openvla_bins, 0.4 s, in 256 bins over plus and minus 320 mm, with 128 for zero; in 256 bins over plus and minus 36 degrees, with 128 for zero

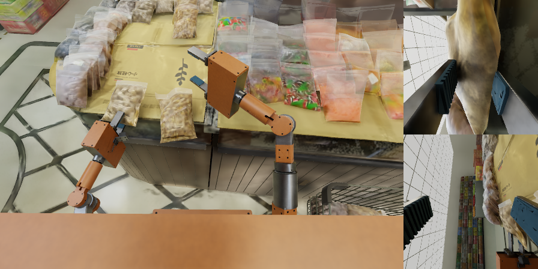R -20 -194 548, -71 -60 38, 1 52 85, 88. L -287 -58 690, 22 -83 51, 1 53 85, 31. Base. Camera 575, 0 -53 -85

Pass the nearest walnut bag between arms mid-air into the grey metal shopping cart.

128 128 128 128 128 128 255 127 125 123 125 126 129 0 128 128 128
